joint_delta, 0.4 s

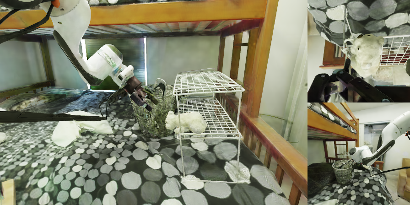R joints -11 26 38 -109 -75 112 122, 659 99 253, 41 -62 -66, 83 56 -1, 88. Camera 219 -484 505, 57 76 -30, 80 -60 -1

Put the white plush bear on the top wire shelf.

R509513490513481489511500
